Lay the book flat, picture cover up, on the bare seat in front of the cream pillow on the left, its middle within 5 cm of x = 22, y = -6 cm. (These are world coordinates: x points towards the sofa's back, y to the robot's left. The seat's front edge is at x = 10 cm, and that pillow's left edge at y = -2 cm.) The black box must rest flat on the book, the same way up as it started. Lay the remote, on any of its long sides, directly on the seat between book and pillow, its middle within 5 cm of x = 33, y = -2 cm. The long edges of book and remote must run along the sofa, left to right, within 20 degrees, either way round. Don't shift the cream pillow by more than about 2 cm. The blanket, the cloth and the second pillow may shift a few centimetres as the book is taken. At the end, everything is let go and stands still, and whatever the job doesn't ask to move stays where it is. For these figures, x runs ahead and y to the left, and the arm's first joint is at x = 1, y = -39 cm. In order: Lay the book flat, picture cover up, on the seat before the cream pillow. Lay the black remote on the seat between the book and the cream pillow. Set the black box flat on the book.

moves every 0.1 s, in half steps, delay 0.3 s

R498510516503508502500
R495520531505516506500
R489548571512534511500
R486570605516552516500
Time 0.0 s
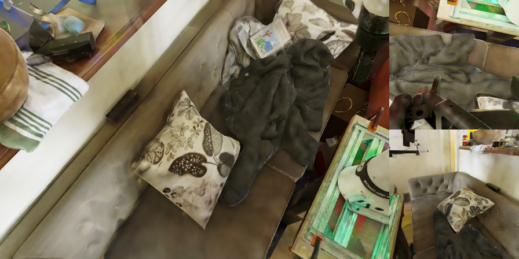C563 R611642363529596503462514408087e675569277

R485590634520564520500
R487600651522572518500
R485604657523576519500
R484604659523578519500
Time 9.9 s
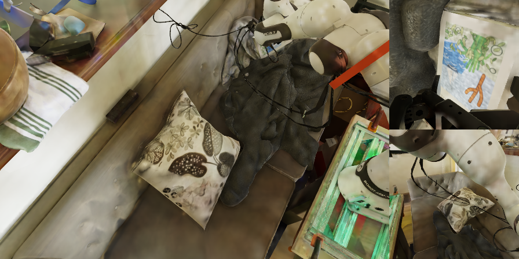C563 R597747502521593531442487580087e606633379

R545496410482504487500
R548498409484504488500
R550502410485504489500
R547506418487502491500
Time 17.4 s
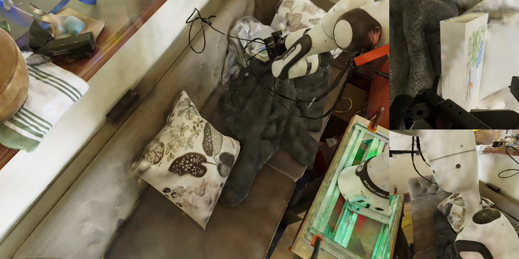C563 R600750486490579561465440572087e617620381

R509504504504496495500
R509504504504496495500
R510504503504496495500
R509504501504496495500
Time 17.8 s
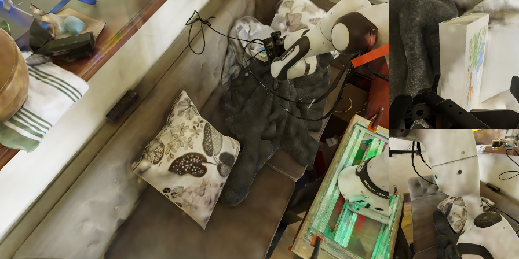C563 R599751488490578561465440571087e617622382

R509502501
R506498502
R503496502
R502496501
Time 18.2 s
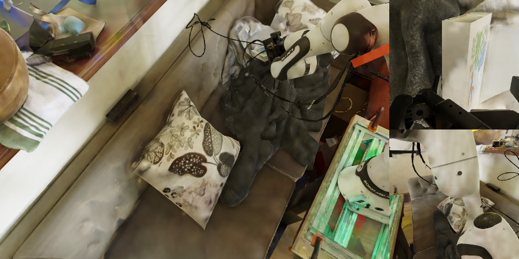C563 R600752488490578561462440571087e617623382

hold
hold
hold
hold
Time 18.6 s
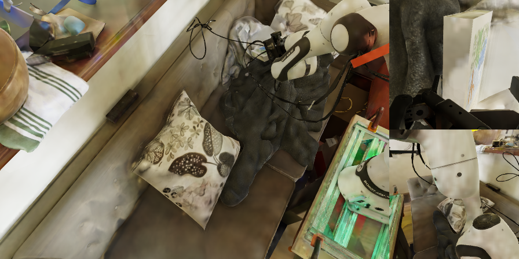C563 R600751488490578562462439570087e618623382

R498500499500502500460
R498500499500502500460
R498500499500500500460
R498500499500500500460
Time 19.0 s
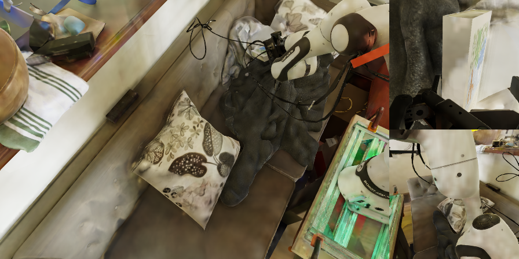C563 R600751488490578562462439570085e618623382

R499496502500500500460
R498494503500500500460
R498494503500500500460
R499496502500500500460
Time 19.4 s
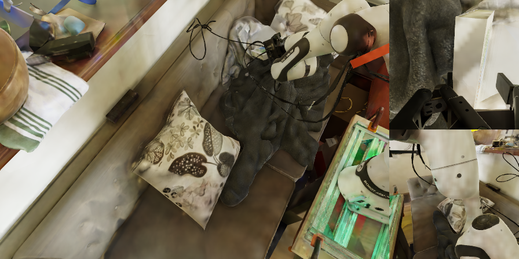C563 R601752488491578562462439570049e617623382

R499496502499500502468
R501504496497500500473
R501504496497500500473
R501502496497500500473
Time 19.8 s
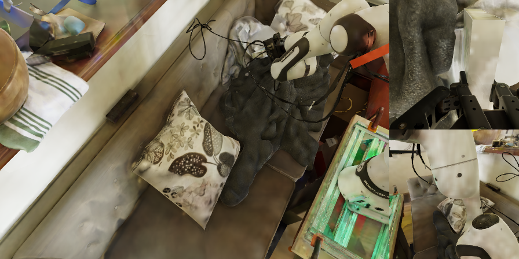C563 R600751488491577563462439569027e617623382

R501502496
R501502496
R501502496
R501502496
R502502497
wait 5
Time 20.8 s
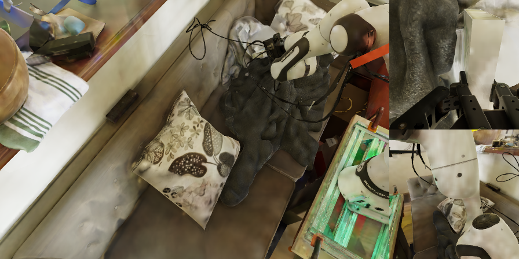C563 R600751488491577563462439569027e617623382

hold
hold
hold
R502492494
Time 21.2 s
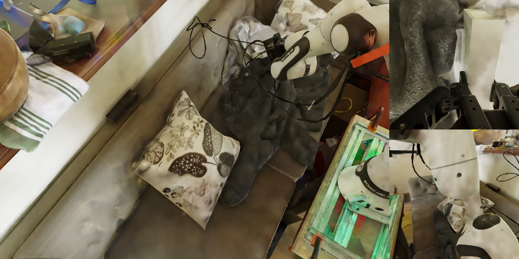C563 R600751488490578562462439570027e618623382

R501486491498498499490
R506466482497496498490
R508448476495496496490
R501420468492492494490
R491398464490490493490
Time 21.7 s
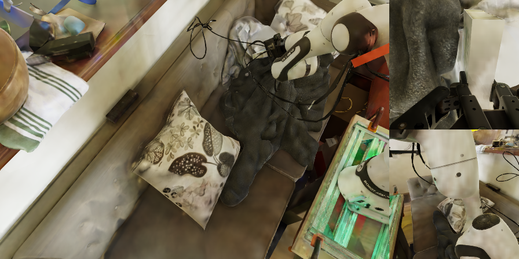C563 R601752487491578561461440570027e618621382

R469366458484486488490
R449344451481482486490
R427330445477480484490
R414324438476480482490
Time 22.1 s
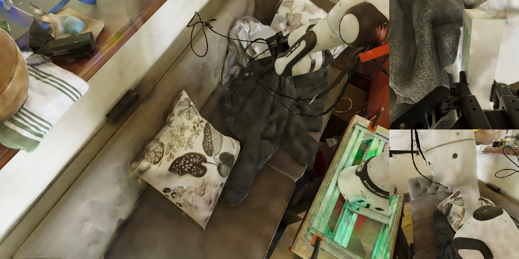C563 R601743483491583555457447573027e618610378

R399342427476482482490
R389360422479484485490
R378382419482486484490
R370398421485488487490
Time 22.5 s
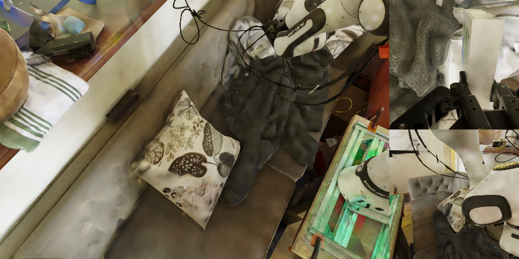C563 R588722475493591541445462574027e615591367

R366404426485490487490
R363406431487492488490
R361402439487492488490
R358400447488492489490
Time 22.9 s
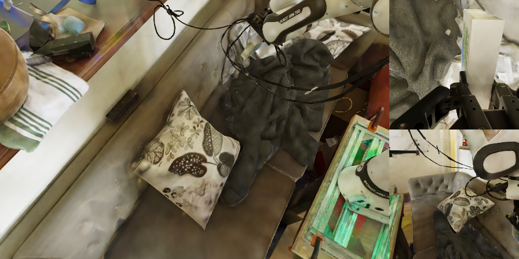C563 R569707460497596528435477572027e609579354

R355404448490492490490
R349412446490494490490
R348434434495494494490
R345454425498494496490
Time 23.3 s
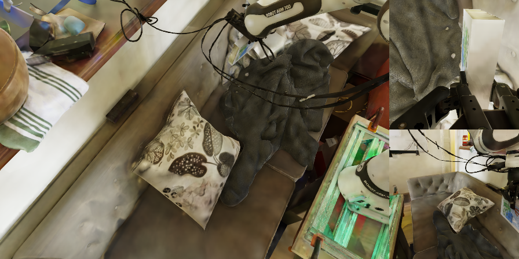C563 R550695446502598517428489569027e604576346

R344478415503492500490
R346492409504492501490
R346502406506494502490
R344504405506494502490
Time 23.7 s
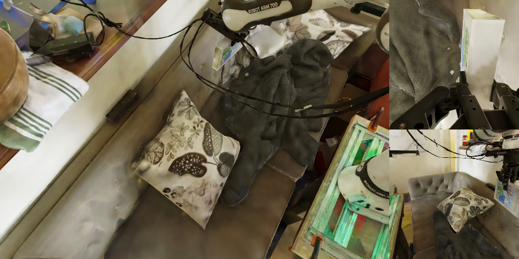C563 R529688432504599512424496565027e599575341

R343504404506494502490
R340504404506494502490
R337504405506494502490
R337504405508494503490
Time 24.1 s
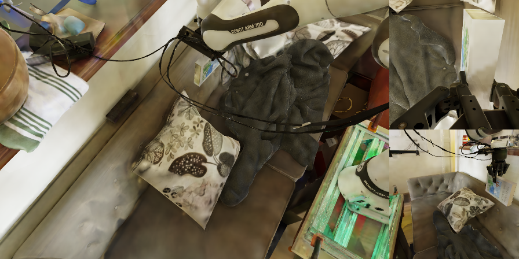C563 R510689413504599512420496559027e593577336

R335506404508494503490
R334506402506494505490
R339508411506494505490
R345512421506496505490
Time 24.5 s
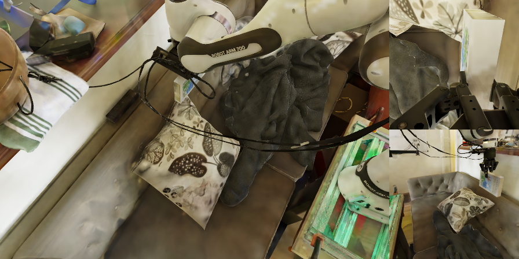C563 R491690395504599512416497554027e586581332

R360516438506500505490
R369520450506502505490
R376522460507504507490
R381522463507504507490
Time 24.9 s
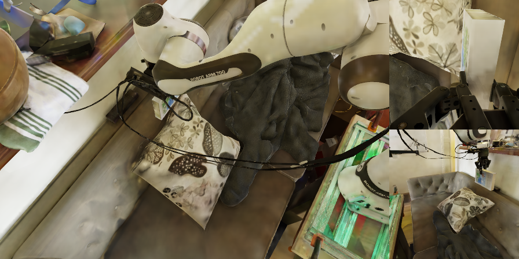C563 R474692380503599512414497550027e577589329

R396518470507504507490
R410512475505504506490
R431506482505504506490
R444500489505504506490
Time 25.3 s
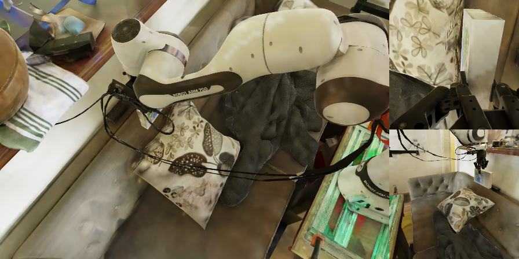C563 R462696374503599513414496550027e571598327

R454498492505504506490
R460496491505504506490
R463496490505504506490
R465496490505504506490
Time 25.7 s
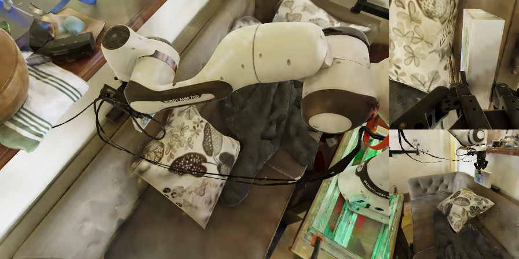C563 R458697373503599514414496550027e568604327

R469494492504502505490
R474492496504500505490
R482490502
R491490506
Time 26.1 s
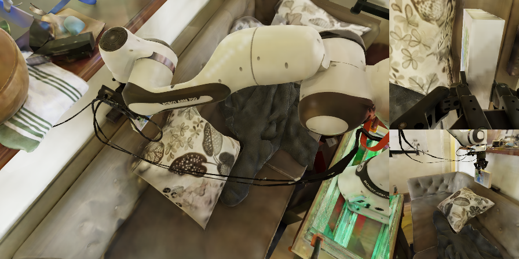C563 R456698372502599514414494551027e567606327

R498494506
R502496504
hold
hold
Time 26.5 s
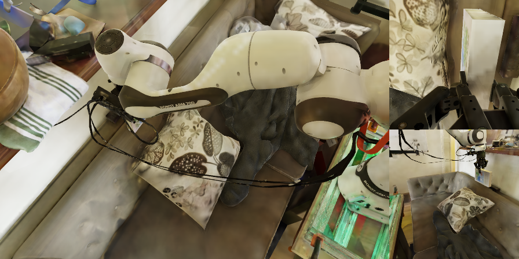C563 R453696372500599516414492551027e566607326

R502502497
hold
hold
hold
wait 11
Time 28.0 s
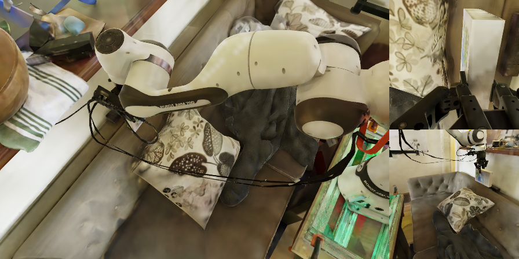C563 R453697372500599516414492551027e566607326

hold
R496500505502500504490
R491504509506502509490
R478514521512502521490
R469522529519504531490
R465528539523506536490
R465530541526508539490
R461526541523508534490
R456520540522506528490
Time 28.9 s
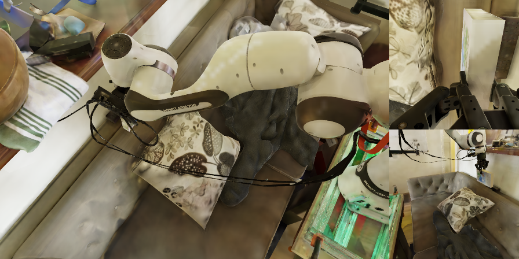C563 R447700375487597521416478550027e566606326

R448516541516504522490
R437516543516504519490
R432518542513504517490
R428518542512504514490
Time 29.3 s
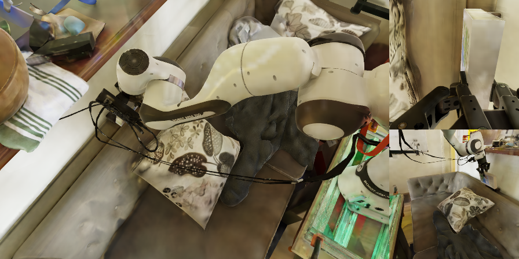C563 R443705380475592529421463549027e566607325

R431518537509502511490
R441516534507502510490
R453514530505504506490
R462510525504504505490
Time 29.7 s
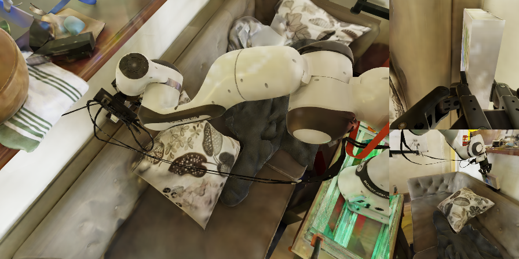C563 R437707384471590532423458548027e564614326

R470504518504502505490
R475502511504502505490
R480500510
R484500508
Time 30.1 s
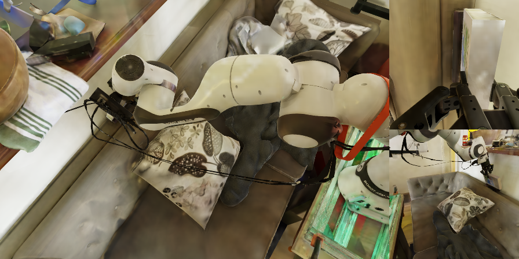C563 R433709387470589534424456548027e562622327

R486500509
R486498509
R487494508
R489490505
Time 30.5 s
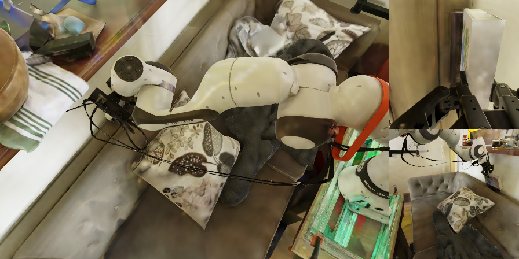C563 R432710387470589534424456548027e562624328

R493490503
R497494500
hold
hold
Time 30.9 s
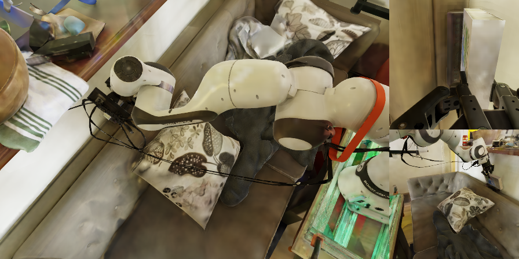C563 R430709388468588535425454548027e561627328

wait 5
R501504498
R502508497
R504514498
R504522498
R504524498502500501490
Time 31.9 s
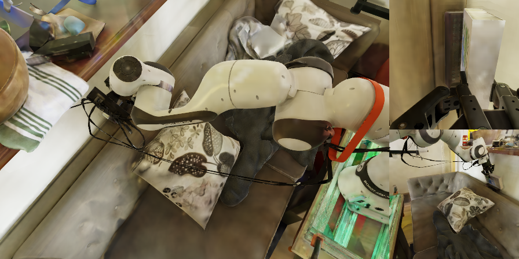C563 R430709388469588535425454548027e561627328

R504526498
R507522493
R514522488
R522522484
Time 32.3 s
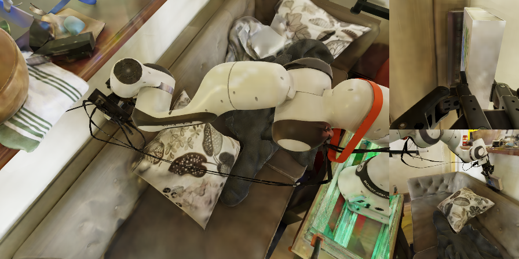C563 R431711388469588536425454548027e561628328

R530522479496498499490
R538520475495498496490
R543520472494498495490
R547518470493500493490
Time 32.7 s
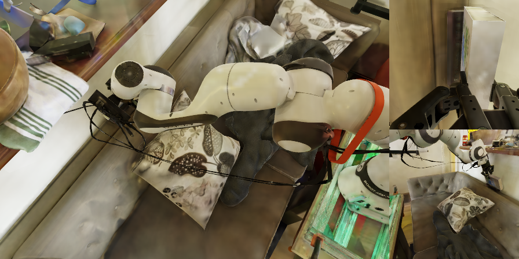C563 R431711388468587538426452547027e561626327

R548516468493500493490
R543504472491500491490
R536492477493500493490
R527480483493500493490
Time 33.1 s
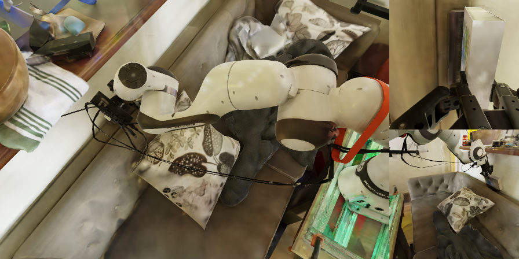C563 R433711387468587537425453547027e562622326

R521470485493500493490
R505470494495500496490
R494474498
R488484499
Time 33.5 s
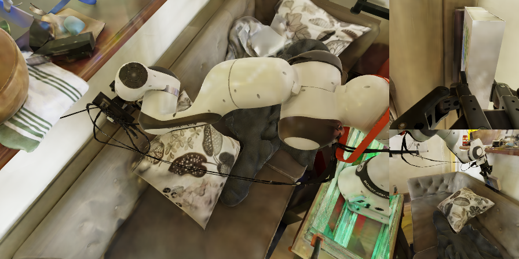C563 R435710386470588537425455548027e562619326

R484494501496496502490
R480502503496496502490
R478510506498496503490
R480514508498496503490
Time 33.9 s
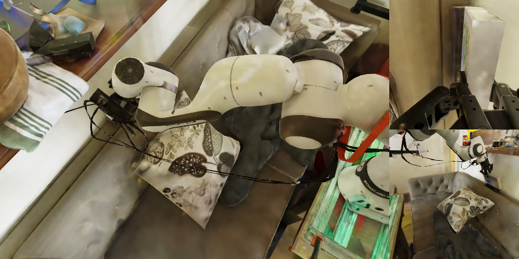C563 R434707386471588537425455548027e562619326

R480514508496496505490
R481514506496496505490
R485510504496496505490
R486506502496496502490
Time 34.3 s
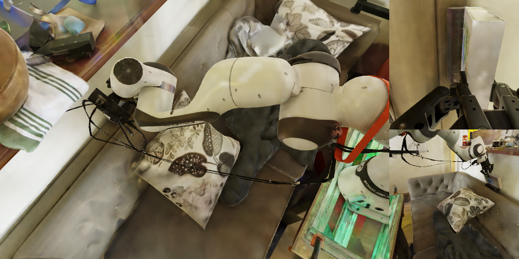C563 R433708387470588538425454548027e562622326

R487502501496496502490
R490500500496496502490
R493500500496496502490
R494500501496496502490
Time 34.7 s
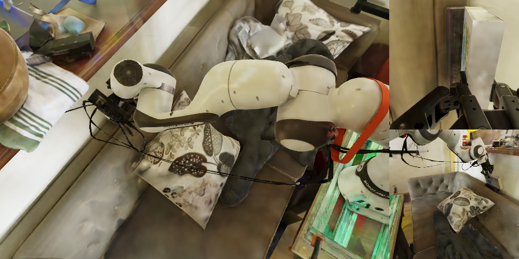C563 R432709388470587538425453548027e561624327

R494502498494496501490
R495502496
R497502498
hold
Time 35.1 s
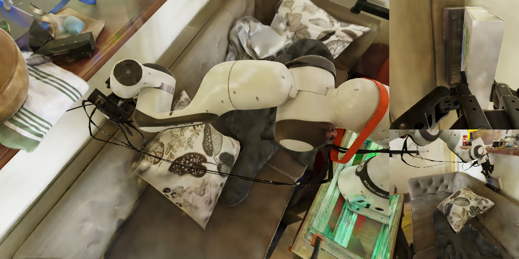C563 R431709388469587537425453547027e561625327

hold
hold
hold
hold
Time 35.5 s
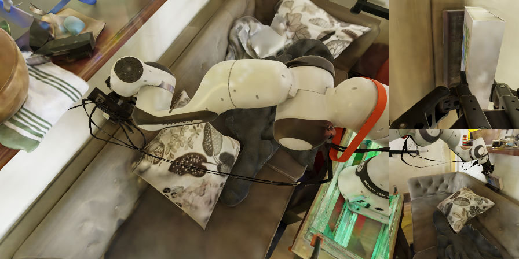C563 R431709388468588535425454547027e561626328

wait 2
R501504498502500501490
R501506498
R501514498504500505490
R500520497505500506490
R500526497505500506490
R501528498505502506490
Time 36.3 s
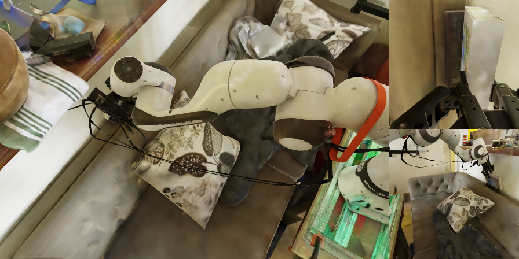C563 R431710388468588535425454547027e561626328

R510524497505502504490
R515526496
R522526494
R528524488
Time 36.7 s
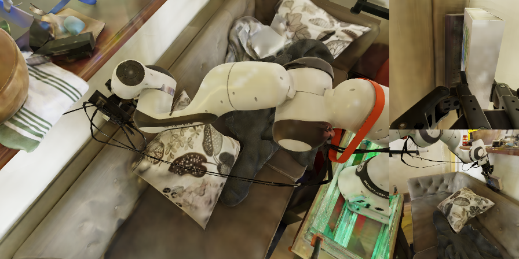C563 R430711387466587536425452546027e561627328

R532524486501506498490
R535524486500506497490
R539524484498506496490
R538524485498506496490
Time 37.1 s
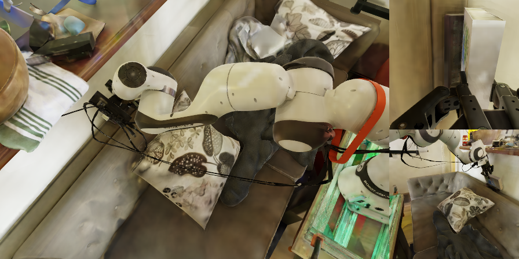C563 R430712387465586536426451545027e561626327

R536524484498506496490
R535524486499506494490
R535524486499506494490
R534524487499506494490
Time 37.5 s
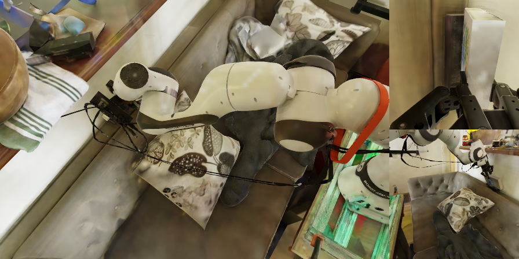C563 R430712387464586536426450545027e561625327

R534524487499506494490
R533524489499506494490
R529524494499504494490
R527524500
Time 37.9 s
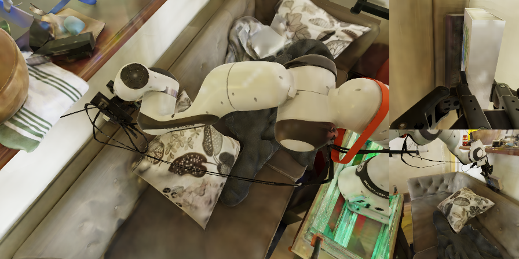C563 R431712386465586536426450546027e561623326

R523524506
R520524507
R517522507
R514522508
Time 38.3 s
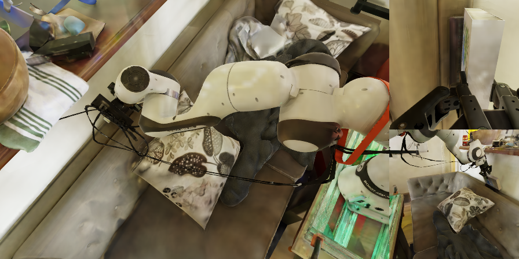C563 R432712384465586536427451547027e562621325

R513522507
R513522507
R511522505
R511518505
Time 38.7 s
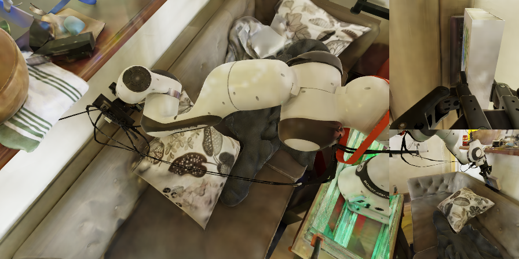C563 R433712384465586537427451547027e562619325

R509514504
R507504500500502497490
R505492496500502500490
R499482487
R489472477499502504490
R472468453496500509490
R455462433493500513490
R438460411492500519490
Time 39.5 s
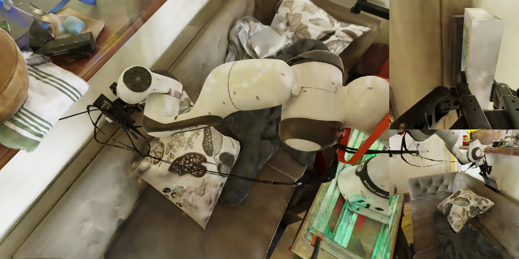C563 R434712384466587537427451548027e562618324

R426456400489500522490
R422456397488498523490
R418456399487498525490
R415456402487500525490
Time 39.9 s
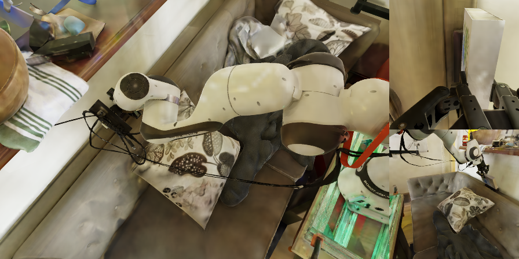C563 R430711374463586535429450550027e561617321

R411454404486500527490
R410460413486500527490
R409470422487500528490
R417484445488500526490
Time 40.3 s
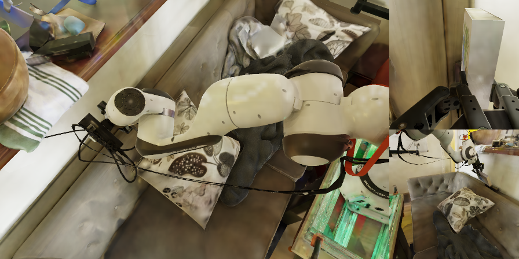C563 R423708359458585531433448552027e560618316

R424496462492500524490
R434502479493500520490
R442504488494498518490
R450506494496498516490
